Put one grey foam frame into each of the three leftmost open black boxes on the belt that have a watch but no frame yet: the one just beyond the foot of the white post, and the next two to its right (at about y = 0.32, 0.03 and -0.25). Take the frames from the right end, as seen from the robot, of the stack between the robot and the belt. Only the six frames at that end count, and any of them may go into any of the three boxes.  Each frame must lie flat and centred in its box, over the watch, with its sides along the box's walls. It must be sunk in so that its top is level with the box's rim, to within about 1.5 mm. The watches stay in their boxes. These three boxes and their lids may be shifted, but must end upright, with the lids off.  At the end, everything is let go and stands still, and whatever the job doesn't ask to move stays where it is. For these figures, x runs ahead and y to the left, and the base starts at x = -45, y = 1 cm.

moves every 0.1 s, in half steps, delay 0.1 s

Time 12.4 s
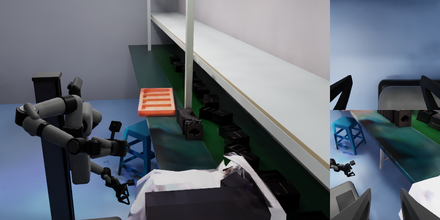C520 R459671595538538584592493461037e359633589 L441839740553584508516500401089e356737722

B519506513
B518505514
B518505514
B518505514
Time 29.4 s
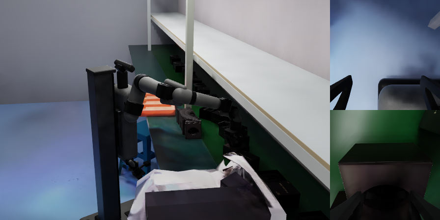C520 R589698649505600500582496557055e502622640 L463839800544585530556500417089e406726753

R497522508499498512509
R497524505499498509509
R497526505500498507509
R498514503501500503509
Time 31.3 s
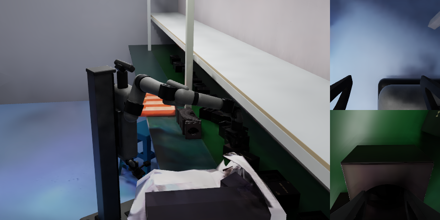C520 R589697649501600500581500558046e504623641 L463839800544585530556500417089e406726753

R507470497501500503506
R505480503503500499506
R501492503500500500522
R502494501500500500520
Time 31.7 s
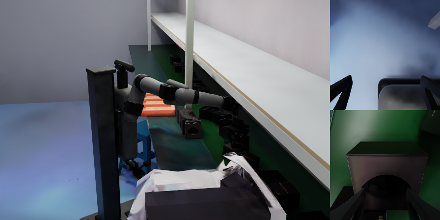C520 R590694649500600500581500559060e504623641 L463839800544585530556500417089e406726753

R502502501500502500511
R500510500
R500516500
R500520500
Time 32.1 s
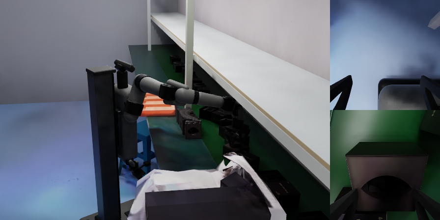C520 R590696649500600500581500558070e504623641 L463839800544585530556500417089e406726753

R500512500
R500514500
R497518498498500503500
R495520497
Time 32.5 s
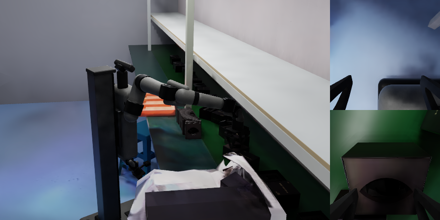C520 R590697648501600500581499558070e504623641 L463839800544585530556500417089e406726753

R494524498
R492526497497500505500
R492528494497502505500
R492530494497502505500
R492530494497502505500
R492530494497500505500
R492530494497500505500
R491530496498500506500
R491530496498500506500
R491530496497502505500
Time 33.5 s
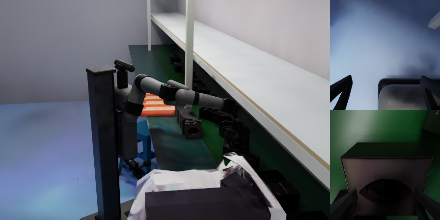C520 R590698648501600500581499559070e505624641 L463839800544585530556500417089e406726753

R491530496497502505500
R492530494496502507500
R496510499499500504500
R498488506502500501500
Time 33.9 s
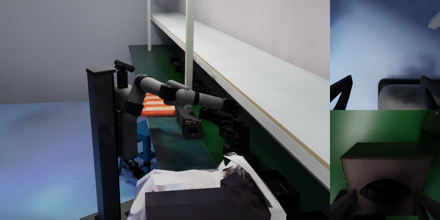C520 R590697648501600500581499558071e505623642 L463839800544585530556500417089e406726753

R498474506
R501462503
R492464509513500509493
R485470519525500517493
R478474514528506519489
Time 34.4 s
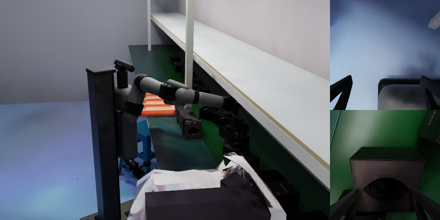C520 R588692651495599509581499559064e505623642 L463839800544585530556500417089e406726753

R469484520529506522493
R463482530529512517491
R460480534527520513494
R452482535524522514492
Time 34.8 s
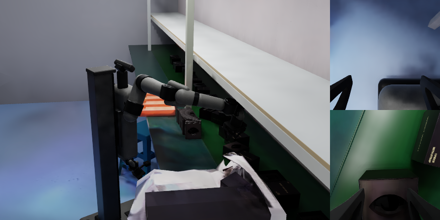C520 R580691658483594530585499552050e503623641 L463839800544585530556500417089e406726753

R457474536527524511495
R458474537528524509493
R458478534527524511495
R454480539528526509494
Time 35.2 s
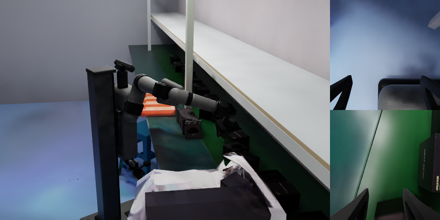C520 R572689665480586547592499540042e496620637 L463839800544585530556500417089e406726753

R452482543529526507500
R449484540527526506500
R452486540525526505500
R470486526516516501500
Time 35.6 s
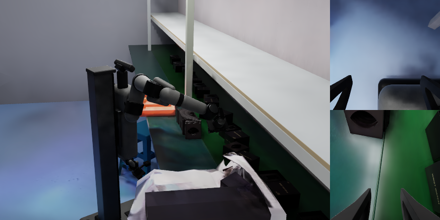C520 R559688676485572568598499522037e485617634 L463839800544585530556500417089e406726753

R470488526516516501500
R463488538522522500500
R461494529518518502500
R467492528516518501500
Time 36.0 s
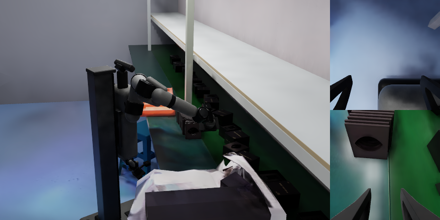C520 R551689684491563577599500512037e476616632 L463839800544585530556500417089e406726753

R464486536520522499500
R460494534519518501500
R473508525519516501500
R481516528523514498500
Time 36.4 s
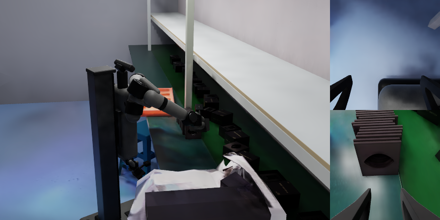C520 R544689690500554584600500500037e470616631 L463839800544585530556500417089e406726753

R475520529521510502500
R493520524513504502500
R503518524510502499500
R507520519508500498500
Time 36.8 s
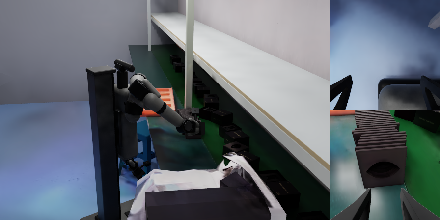C520 R541693696505542591600499495037e473618631 L463839800544585530556500417089e406726753

R505518511507502500500
R509512508
R506508509504500501500
R504510508
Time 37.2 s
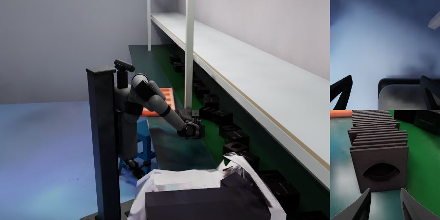C520 R541697698505539592600500495037e478619632 L463839800544585530556500417089e406726753

R506512506503502499500
R504510508503502499500
R505506503
R504500501
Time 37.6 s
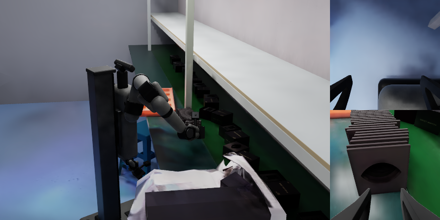C520 R541699700505537593600500494037e481620632 L463839800544585530556500417089e406726753

R506498499
R506498499
R506498499
R504498498
R504496498
R503496499
R503498499
hold
R499502516503492499500
R494506534506482499500
R490510547506480499500
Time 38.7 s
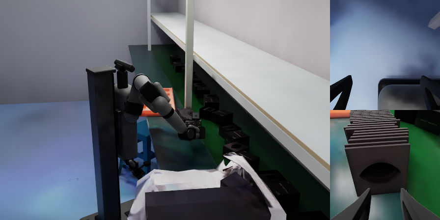C520 R542700702502536593600499498037e485621633 L463839800544585530556500417089e406726753

R490512547504484501500
R493512539502490501500
R497510534
R497504519
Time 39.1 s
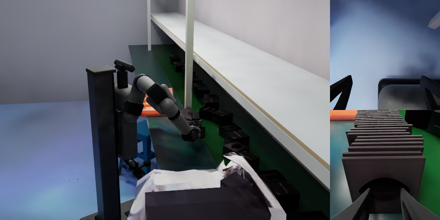C520 R541702709496533594600500504037e491623635 L463839800544585530556500417089e406726753

R496502509
R497500505
R497500505
R497500505500498500509
R497500505500498500509
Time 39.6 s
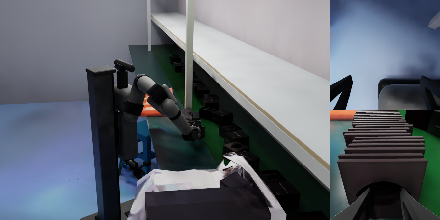C520 R541703710496534594600499505039e492624635 L463839800544585530556500417089e406726753

R499500504500500500523
R499498504500500500519
R499500502500500500511
R499500502500500500508
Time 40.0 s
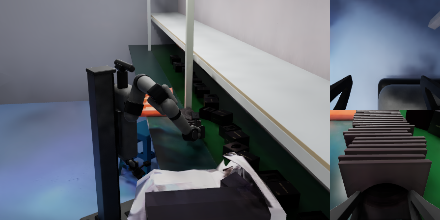C520 R541703711496534594600500505055e491623635 L463839800544585530556500417089e406726753

R502492494500500500508
R502484487501500498508
R502462472498500499508
R502440458496500499508
R512410457485500497508
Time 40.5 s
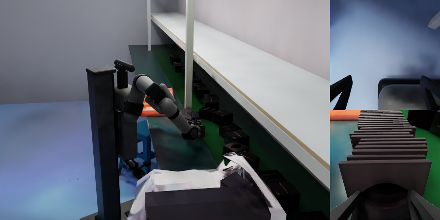C520 R540697707494536593600500506055e485621633 L463839800544585530556500417089e406726753

R516398462473500497508
R539418478471496493508
R558460486470492494508
R542494495478492500508
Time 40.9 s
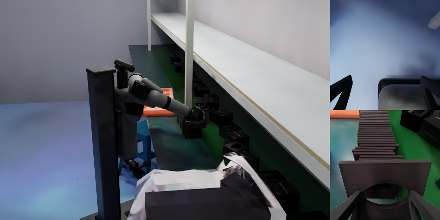C520 R547683702495551586600498507055e474617631 L463839800544585530555500417089e406726753

R543502505478490500508
R557510502474490499508
R557502505479490498508
R549510506478490500508
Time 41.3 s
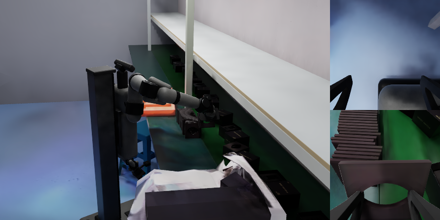C520 R558682702492565575599497513055e483617633 L463839800544585530556500417089e406726753

R557514502471490500508
R550504505478492497508
R547506510478490497508
R555516501469490499508
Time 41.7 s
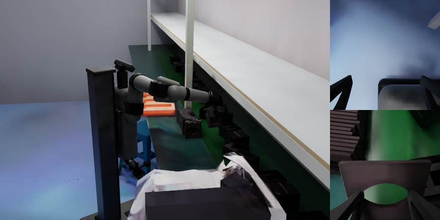C520 R570684703489579560598498520055e495619638 L463839800544585530556500417089e406726753

R544508503479492498508
R539510510479490498508
R553520500469490496508
R540510505481494497508
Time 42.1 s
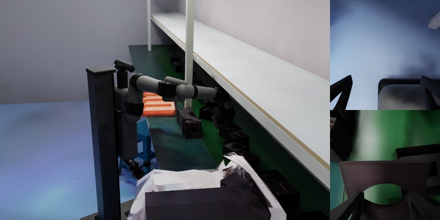C520 R582687702490590543597498525055e504620644 L463839800544585530556500417089e406726753

R528506512484494499508
R534512499478494497508
R541510504479494495508
R518506505488496499508
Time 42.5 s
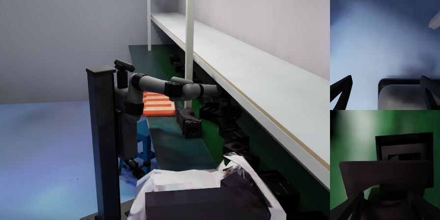C520 R590688704493595531595498530055e511622650 L463839800544585530556500417089e406726753

R514506500490498500508
R518506495488498499508
R520504499490498500508
R513506502492496502508
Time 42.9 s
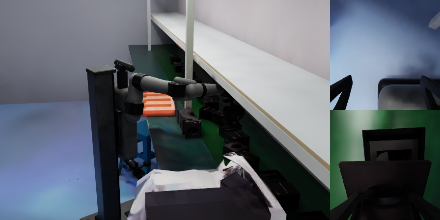C520 R593689705494597525595498532055e514623654 L463839800544585530556500417089e406726753

R511506498492498502508
R511504498492498502508
R512502501493498500508
R510504500493498500508
